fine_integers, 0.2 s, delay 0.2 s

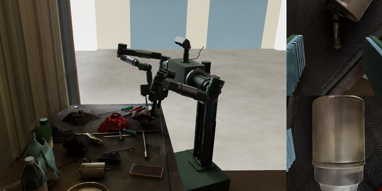R 251 -41 71, 7 41 -91, 98 -18 0, 66. L 248 40 74, 8 -19 -98, -93 -38 0, 44. Camera 947 1676 818, -32 -88 -34, -94 34 0
25104,-4113,7108,-21700,-18080,-4735,6583,24800,3998,7388,25072,-16848,2604,4397

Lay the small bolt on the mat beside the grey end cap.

25414,-5349,7902,-21491,-18063,-4773,6587,24922,3987,7464,25086,-16811,2622,4446
